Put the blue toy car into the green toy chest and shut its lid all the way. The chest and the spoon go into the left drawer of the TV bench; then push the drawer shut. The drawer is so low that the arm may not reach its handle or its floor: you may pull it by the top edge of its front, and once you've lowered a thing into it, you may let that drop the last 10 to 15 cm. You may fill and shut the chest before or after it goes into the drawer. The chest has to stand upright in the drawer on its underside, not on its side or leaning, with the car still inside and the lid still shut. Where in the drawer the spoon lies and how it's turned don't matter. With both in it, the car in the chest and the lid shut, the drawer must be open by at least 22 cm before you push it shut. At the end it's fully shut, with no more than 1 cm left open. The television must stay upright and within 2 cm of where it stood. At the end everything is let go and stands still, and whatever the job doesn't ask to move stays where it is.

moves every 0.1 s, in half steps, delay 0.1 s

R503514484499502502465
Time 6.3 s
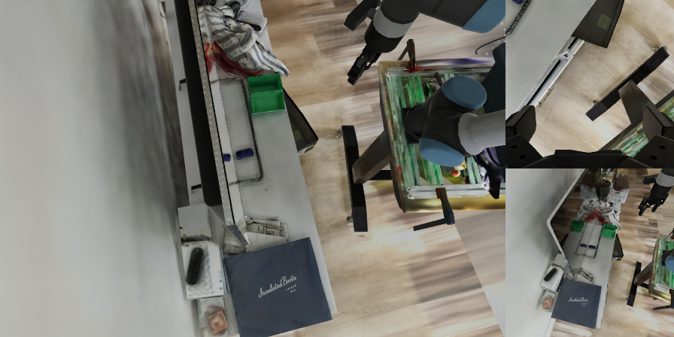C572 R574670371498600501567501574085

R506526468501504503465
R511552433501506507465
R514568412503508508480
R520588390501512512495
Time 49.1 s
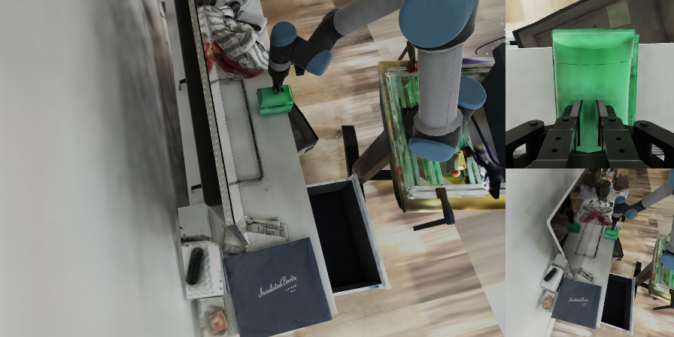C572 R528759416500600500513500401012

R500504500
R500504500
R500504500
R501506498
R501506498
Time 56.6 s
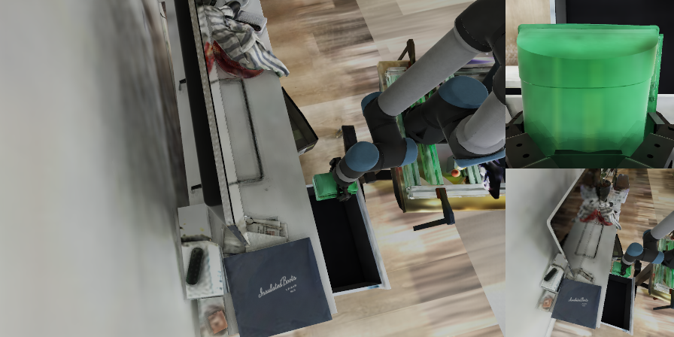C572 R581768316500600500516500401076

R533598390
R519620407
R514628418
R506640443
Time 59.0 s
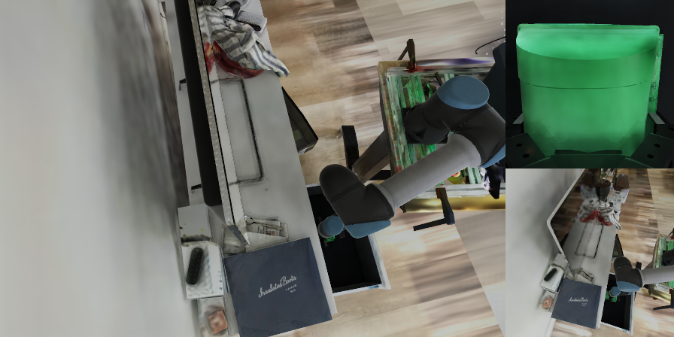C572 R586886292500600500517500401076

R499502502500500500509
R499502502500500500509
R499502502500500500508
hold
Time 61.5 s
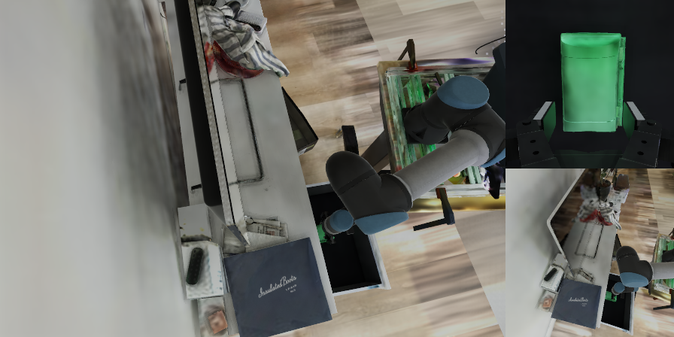C572 R587848293500600500517500401045

R495334496500500500489
R497336497
R496338498
R496338498
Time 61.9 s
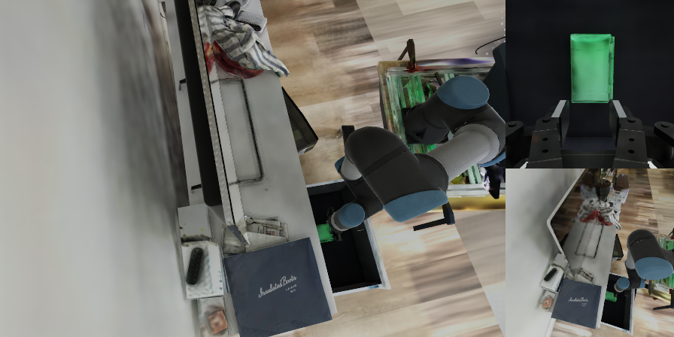C572 R586818293501600500517500401034

R496338498499504502500
R495336497499510502500
R495336497500514500500
R493336497500516500500
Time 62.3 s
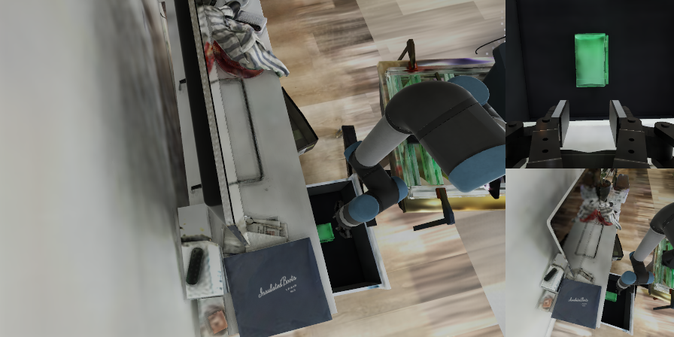C572 R585788292500600500512500401034

R492338498500516500500
R460356495499518502500
R431374492499520502500
R393426488500520500500
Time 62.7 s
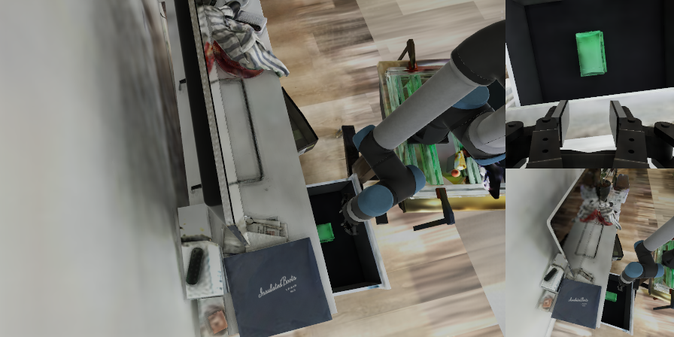C572 R579762292500600500501500400034

R375464488500520500500
R363500487500518500500
R365508488500518500500
R367514487500516500500
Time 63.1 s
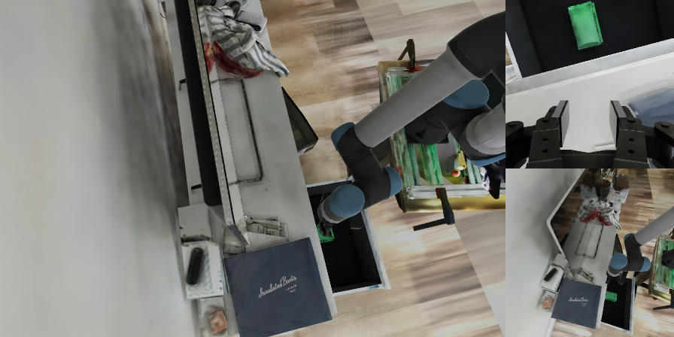C572 R555759289500600500489500401034

R367514487500518500500
R373518488500516500500
R380522488500516500500
R426536494500510500500
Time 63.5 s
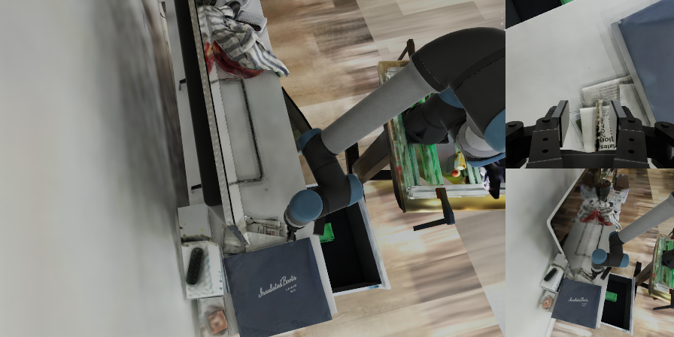C572 R529762287500600500478500403034

R468548498
R500536500
R500514500
hold
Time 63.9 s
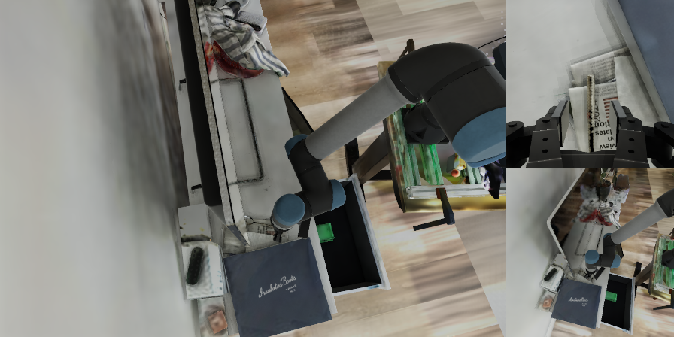C572 R527768287500600500477500403034

hold
R511512496500498500485
R519524493500498500485
R527536490500498500485
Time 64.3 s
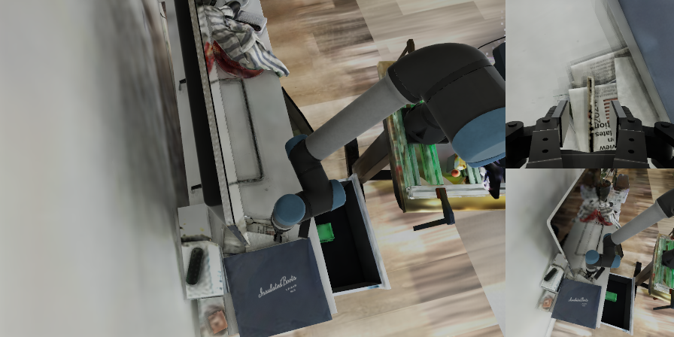C572 R528770286500600500477500403020

R527538490
R521538492
R513534495
R508534497
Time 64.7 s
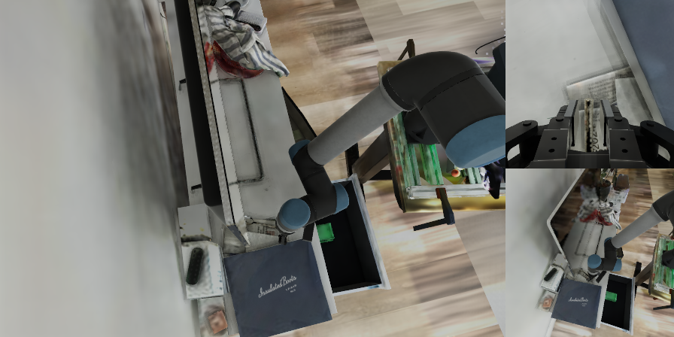C572 R532776285500600500477500403019

R507534499
R504530500
R503524499
R503514499
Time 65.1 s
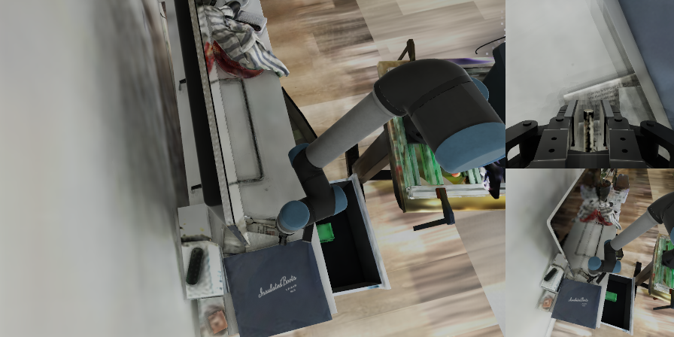C572 R532781285500600500477500403019

R503506499
R506504501501500498481
R506504501501500498481
R505504503501500498481
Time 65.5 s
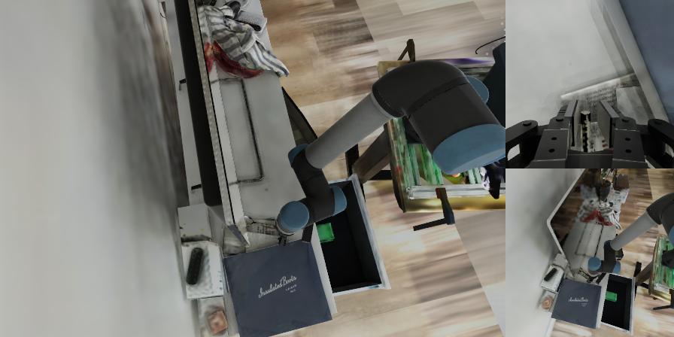C572 R532781284500600500477500403010

R505504503501500498490
R505504503501500498490
R506504501501500498490
R506504501
R505504503
R505504503
R506504501
R506504501
R504504502
R505504503
R506504501
R506504501
R506504501
R506504501
R506504501
R506496501
R508486502
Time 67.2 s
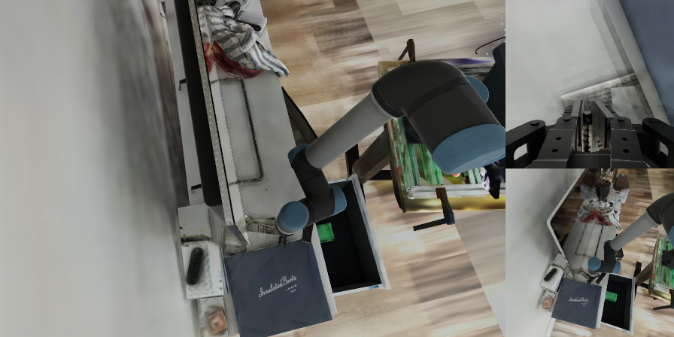C572 R532781285500600500477500403010

R524472505
R537462506
R543442507501498498493
R538426504501498498493
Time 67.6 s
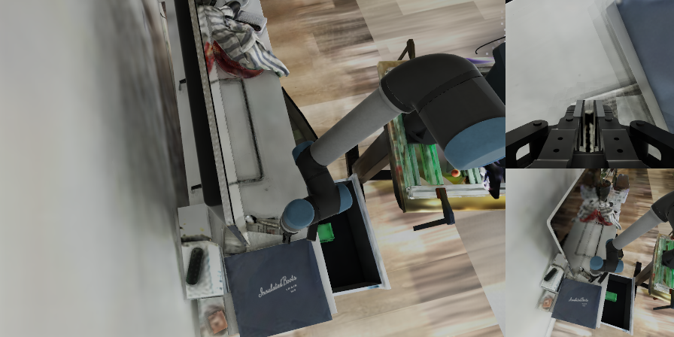C572 R538774286501600500478501402007

R530426503500500500493
R523436502
R513464500
R507482499
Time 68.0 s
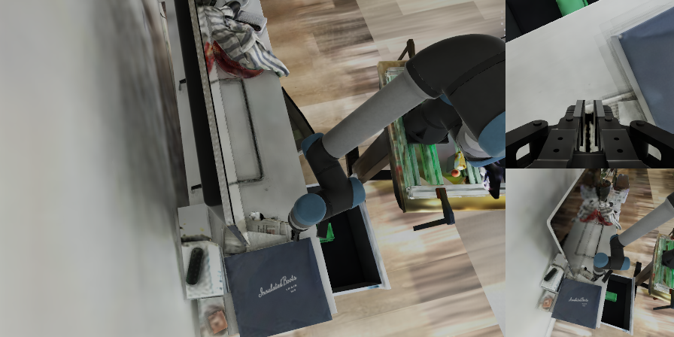C572 R541764287501600500478500403007

R503496497
R503496499
hold
hold
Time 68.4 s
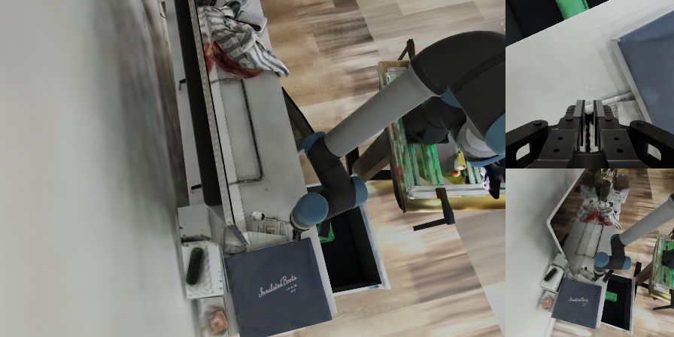C572 R542764286501600500478500403007

hold
R514498493500482500493
R529496489500464500493
R555494481500434500493
R570490477500418500493
R582488470500404500493
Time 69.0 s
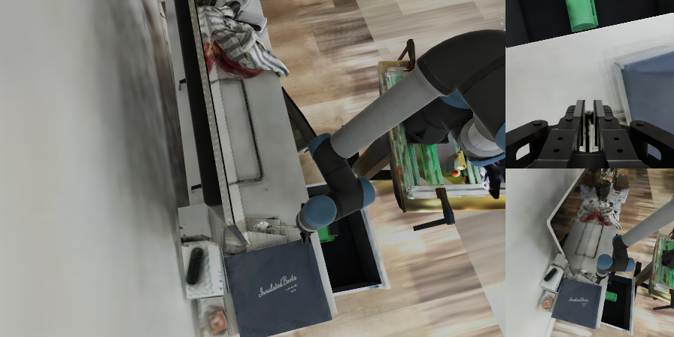C572 R552763283501600501520500402007

R582488470500402500493
R584490471499400502493
R584490471497400501493
R584488471498400499493
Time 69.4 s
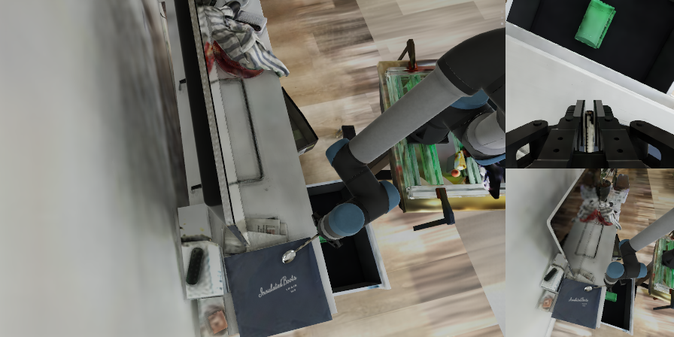C572 R566761278501600501569500428007

R584488471500400500493
R584492471500400500493
R585498469499400502493
R574542473498412499493
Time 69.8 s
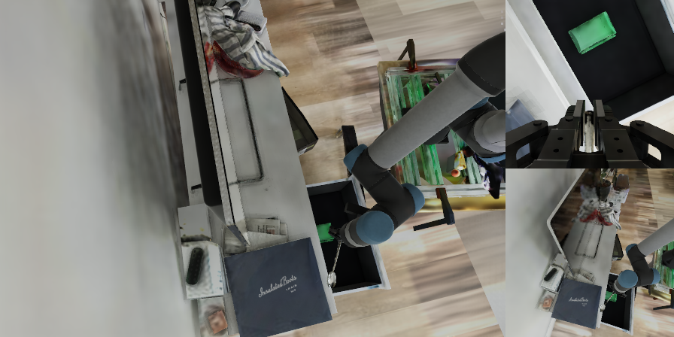C572 R583760272500600501600500491007

R564584477497424501493
R536630488500458500493
R516644494500482500493
R502656501
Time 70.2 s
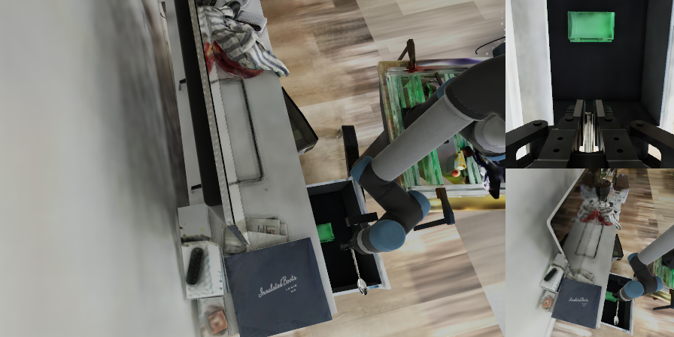C572 R590779270500600500599500517007

R502656501
R502656501
R502656501
R502656501
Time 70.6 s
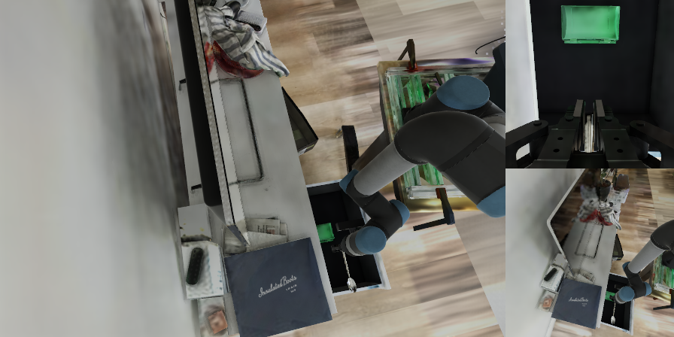C572 R590807270500600500599500517007

R502656501
R502656501
R504658502
R503658503
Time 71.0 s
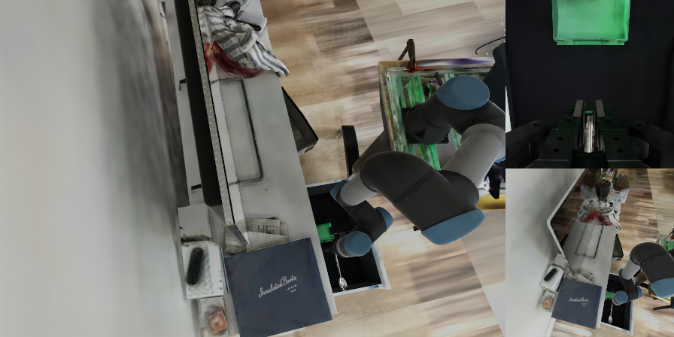C572 R590839270500600500599500517007

R503658503
R503656503
R504656502
R505648504
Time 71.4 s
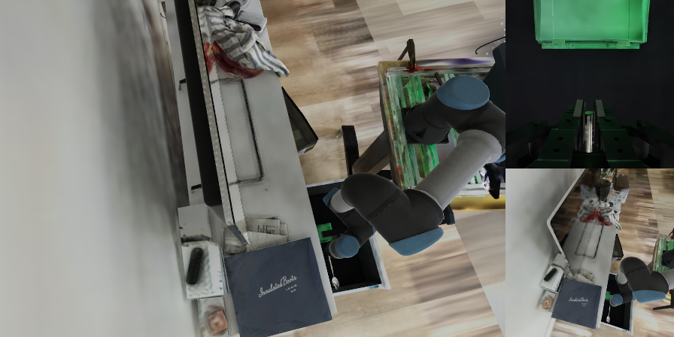C572 R590863269500600500599500517007

R505638504
R505606504
R505578504
R505538504
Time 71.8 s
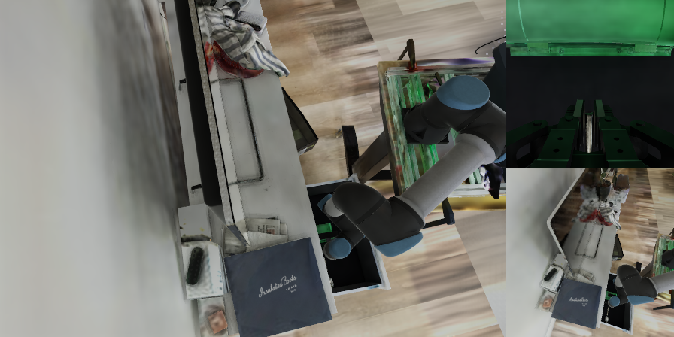C572 R590884269500600500599500517007

R505518504
R505504504500500500519
R504504502500500500519
R504504502500500500519
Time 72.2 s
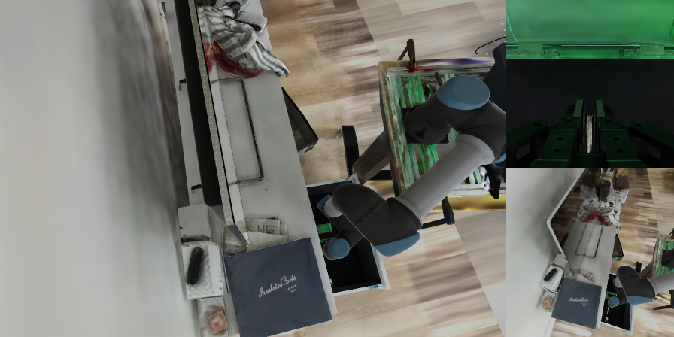C572 R590885270500600500599500517021

R504504502501500498510
R501502503
hold
hold
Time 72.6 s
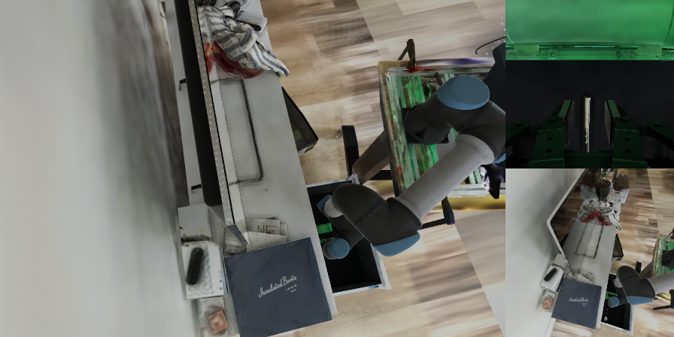C572 R590886270501600500599499517026

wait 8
R504482491505500503500
R508464482510500502500
R514426465518500504500
R517402455522500506500
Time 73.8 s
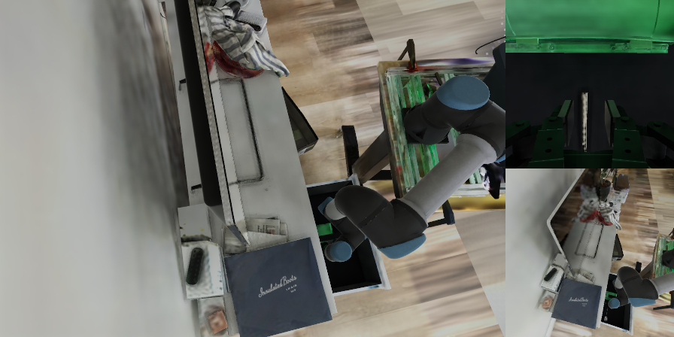C572 R592878267500600508599499517026

R521378441528500506500
R522372438530500507500
R524366434530500507500
R524366434530500507500
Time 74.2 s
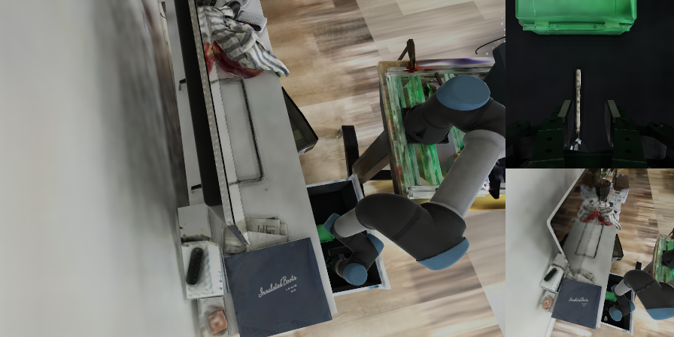C572 R597855256496596527599499517026

R545372441528500506474
R564380448525500507474
R600408469517498506474
R620434483509498504488
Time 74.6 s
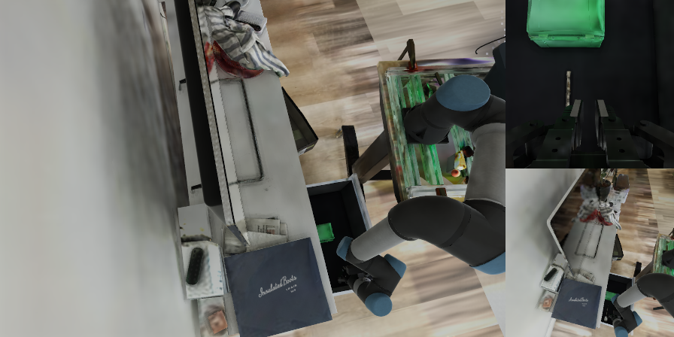C572 R611837249493591541599500517001

R637460500
R637470504
R642476508
R642476508
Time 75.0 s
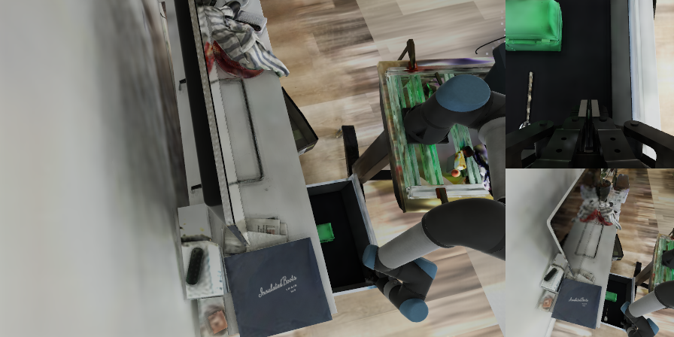C572 R637832251493590542599500517001

R632494506
R619512505498500504499
R572552501
R535580501499500506499
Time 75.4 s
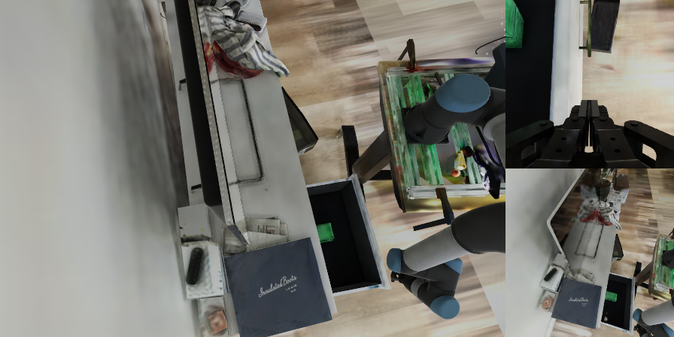C572 R655837253491590542599502517001

R505584498
R503566499498500504499
R501534498
R501514498
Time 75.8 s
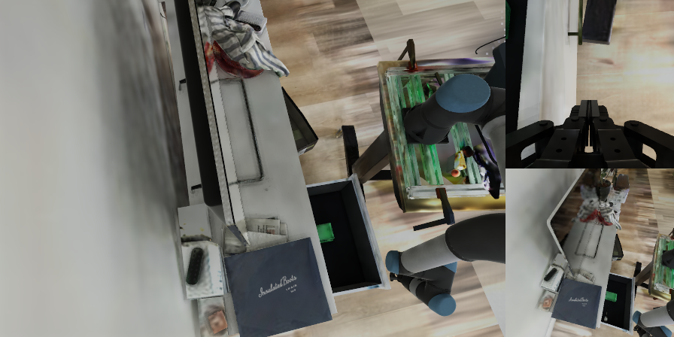C572 R656848253490590542598503517001

hold
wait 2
R488500497500500504499
R476498495
R465498495499500506499
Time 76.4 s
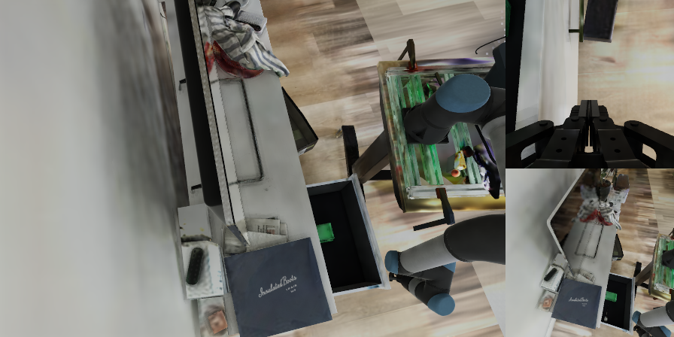C572 R653847252488590541598505517001

R462498496497500505499
R461498493497500505499
R463500494499500506499
R451500493498502508499
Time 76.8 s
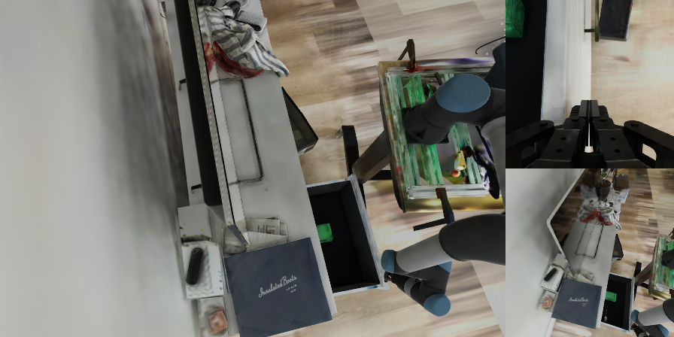C572 R647847251485590540598509517001

R438502491498500510499
R412502486499500513499
R397502483500500515499
R383502481499502517499
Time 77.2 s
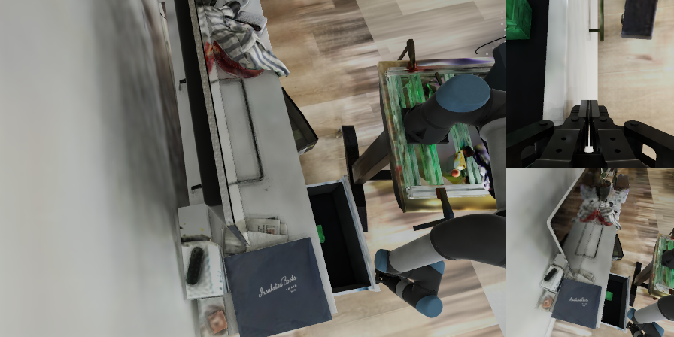C572 R634847249478589540597516517001

R380502482497500516499
R379502481497500516499
R380502482497500516499
R380502482496500518499
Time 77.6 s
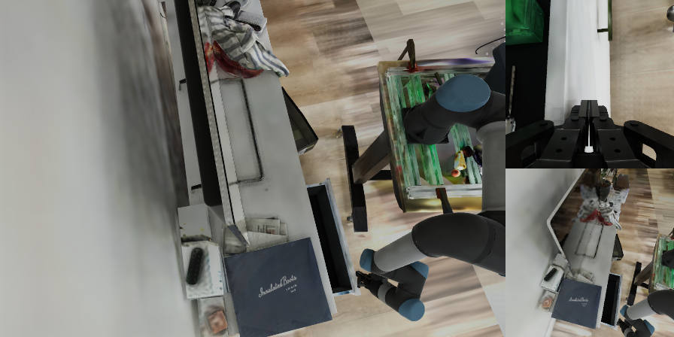C572 R613848245469587538595526516001

R382502483496500518499
R399502484498500514499
R413500488499500513499
R438500491498500508499
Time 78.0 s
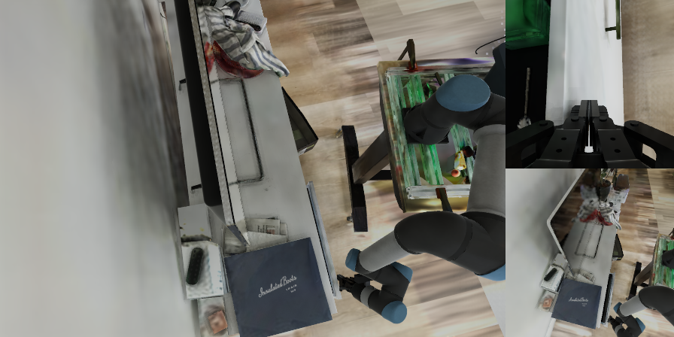C572 R594848242461585536592536516001

R452500495
R462502496
R464500497
R470500497
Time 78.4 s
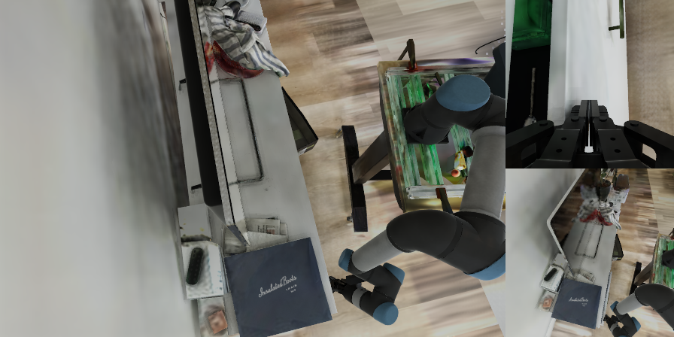C572 R586848240459584536591538516001

R476500500
R485502500
R492502503
R497502503
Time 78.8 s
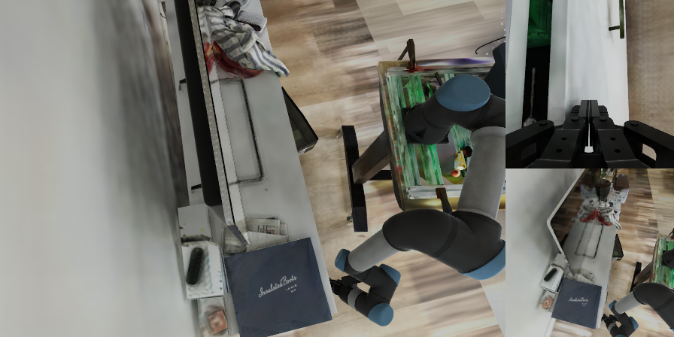C572 R584848240459584536591538516001

hold
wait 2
R511482494502500501540
R523466489502500501540
R542438475500500500540
